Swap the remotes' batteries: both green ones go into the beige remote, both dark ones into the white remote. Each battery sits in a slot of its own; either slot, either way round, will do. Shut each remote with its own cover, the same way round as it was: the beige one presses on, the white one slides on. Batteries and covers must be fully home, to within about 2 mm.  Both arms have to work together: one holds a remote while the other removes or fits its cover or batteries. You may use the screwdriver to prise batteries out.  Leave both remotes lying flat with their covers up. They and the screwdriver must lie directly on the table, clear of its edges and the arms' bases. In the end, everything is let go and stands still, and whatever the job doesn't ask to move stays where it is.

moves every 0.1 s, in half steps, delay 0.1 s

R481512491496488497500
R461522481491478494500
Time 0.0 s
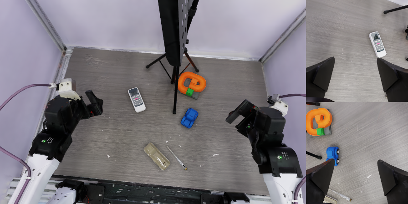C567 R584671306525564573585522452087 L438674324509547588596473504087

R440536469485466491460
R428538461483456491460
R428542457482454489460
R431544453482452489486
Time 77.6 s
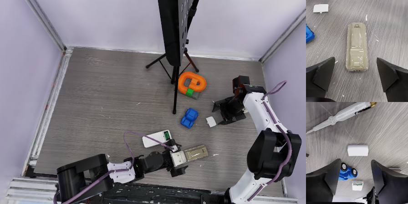C567 R578716322499600502531503405062 L536716278592528527528500404086

R497508493 L515494497497500493500
R498508500 L515496497497500493500
R498508500 L513496496
R498508500 L509498497
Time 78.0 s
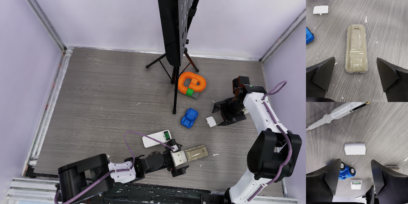C567 R578716321498600500531501405062 L537716278592527527528499404086

R498508502 L504496499
R500508500
R500508500
R500506500
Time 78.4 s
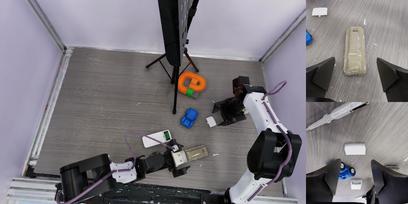C567 R578716321498600500531501405062 L538715278593526527528498404086

R500506500
R500506500
R500506500
R490498490505484497500 L503510507502498502500
R480490478511468496500 L504516513
R473486467516456493500 L508524514
R470472464524448492500 L510526514
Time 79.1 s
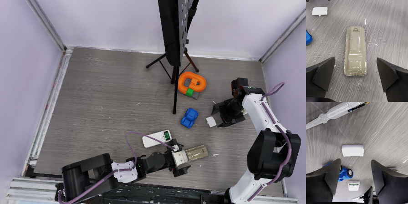C567 R577718319499600500536500407062 L539716278593526527529498404086

R470462472532446491500 L506526513
R474468475534444490500 L504524511
R476476475532444490500 L500526510
R474482475530444489500 L501526508
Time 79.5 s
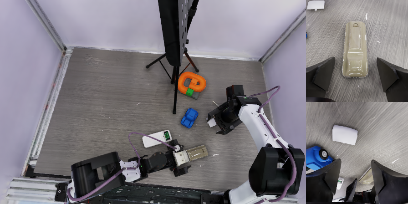C567 R572715311500600509557508418062 L540722278592528527529498404086

R474484477530444489500 L499516508
R474482477532444491500 L499506508
R474482477532444491500 L495506507
R473484479532444491500 L495506507
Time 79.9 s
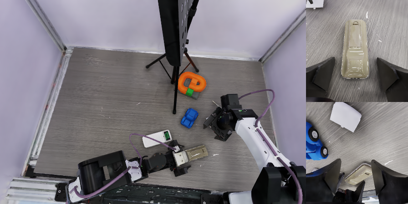C567 R567715304500598519576513437062 L540724279593526527529498404086

R471484479532444491500 L495506507500498502460
R469486478532444491500 L495506507500498502460
R469488478532444491500 L495506505500498502460
R469488480534444492500 L495506503500498502460
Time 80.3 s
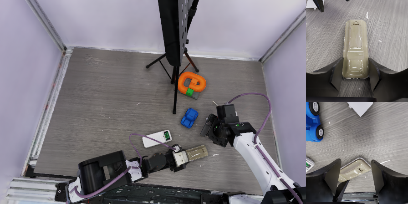C567 R563714298497595530590516460062 L540724279593525527529499404049

R469488480534444492500 L496506501500500502460
R467490480532444493500 L496506501500500502460
R467488480532444493500 L496506501
R465490480532446493500 L496506501
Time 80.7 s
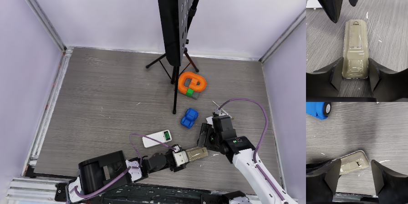C567 R559714291491592539598515486062 L540724279593525527529499404049

R473490491525460496500 L496504501
R473492493523462498500 L494510501499500506490
R476492498523466498500 L492514501498500510490
R473496491521464498500 L492518501496500511490
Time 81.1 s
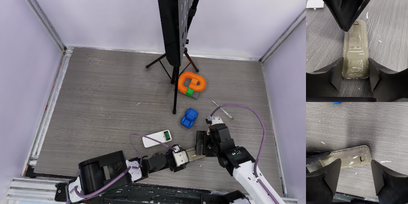C567 R556714287486588545599512506062 L540724279593525527529499404049

R476492496518472501500 L492518501496500513490
R479490502518476501500 L492518499496498513490
R479494502516476501500 L490518498496498513490
R478498498516474501500 L490518498496500511490
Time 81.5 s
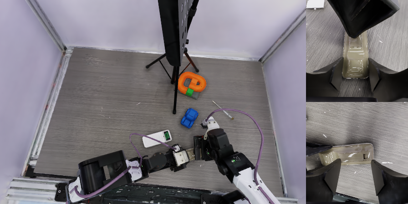C567 R554715285482586547598510518062 L541724279593526528529499404049

R476498498516474501500 L489518496496500511490
R478496500518474503500 L489518496496500511490
R479494504516480503500 L489518496496500511490
R482492507513486504500 L489518496496500511490
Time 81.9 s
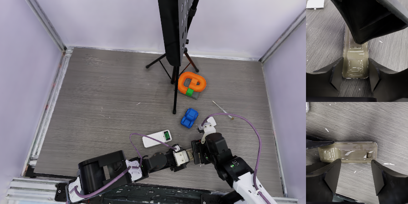C567 R553716282480585548596507528062 L541724279593526528529499404049

R484490511511490506500 L491518496498500512490
R486490512509492506500 L490518498498500510490
R486490512509492506500 L492518499499500508490
R486490512509494506500 L492518499499500506490
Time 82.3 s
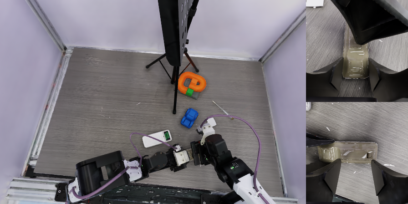C567 R552716282478584549595506531062 L540724279592528527529499404049

R488490510507494505500 L492516499
R491494506506496503500 L494514499
R493496503 L494514499
L494512499
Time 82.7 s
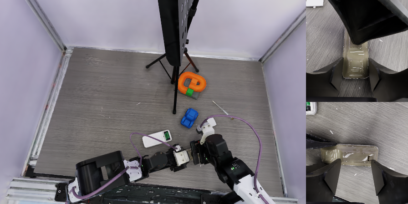C567 R551715284476582552594507533062 L540724279592528527529499404049

L494512499
L494512499
L494510499
L494510499
L494512499
L494510499
L496510499
L496510499
L498508500
L496508499
L498508500
L498508500
L500506500
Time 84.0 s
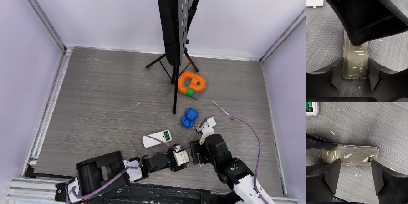C567 R551715284475582552594507534062 L540724279592528527529499404049

L498508500
L496508499
R500506498 L496510499
R500512498 L496510497
R500516500 L498508500
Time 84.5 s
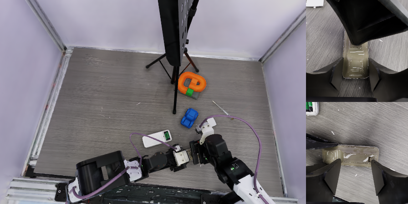C567 R551715284475582552594507534062 L540724279592528527529499404049

R502518502 L496508499
R499512508 L498508500
R499512508 L496510497
R499510508 L498508500
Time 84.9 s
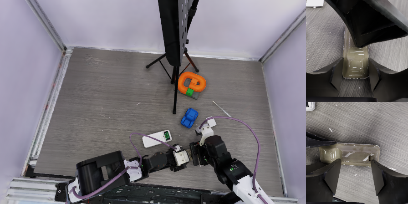C567 R551717283476582551594507534062 L540724279592528527529499404049

R501512508 L496510499
R501512506 L498508500
R501514506 L496508497
R502512502 L496508499
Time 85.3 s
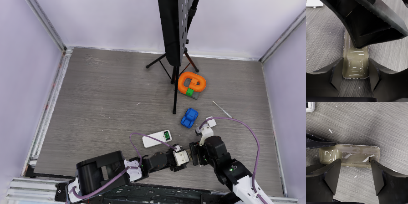C567 R551718283475582552594507534062 L540724279592528527529499404049

R502510502 L496510499
R504510501 L498508500
R504510501 L498508500
R504510501 L496508499
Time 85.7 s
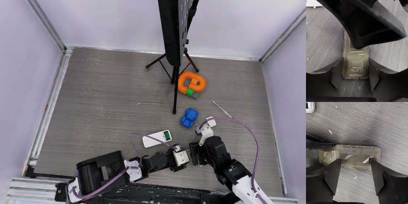C567 R551719283475581553594507534062 L540724279592528527529499404049

R502508500 L496510499
R502506498 L496508499
R503504496 L498508498
R503504496 L496508499
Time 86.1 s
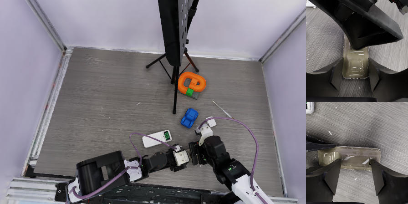C567 R550719284475581553594507534062 L540724279592528527529499404049

R503504496 L498508500
R503504496 L496508499
R503504496 L498508500
R503502496 L496508497
R503502496 L496508497
R503504496 L496508499
R503502496 L498508500
R503506494 L498508500
R503508492 L496508499
R503508492 L496510497
R503508492 L496508497
R503508492 L498508500
R503508492 L496508499
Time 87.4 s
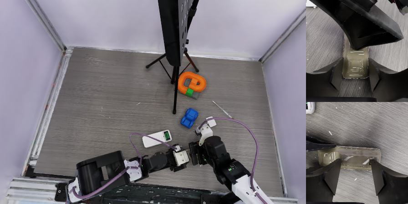C567 R550719284474581553594507534062 L540724279592528527529499404049

R503508492 L498508500
R503508492 L496508499
R503508492 L496508499
R503508492 L496510497
R503508492 L496508499
R503508492 L498508500
R503508492 L496508499
R504508491 L496508499
R503508492 L496508499
R503508492 L498508500
R503508492 L498508500
R503504496 L496508499
R500502500 L496508497
R498502500 L496508497
R496502497496498499500 L498508500
R494504497 L498508500
R495506495 L498508500
R491508494 L496508499
R491508494 L496508497
R487508494 L496508499
R483506493 L496508499
R485506493 L496508499
R487504494 L496508497
R487504494 L498508498
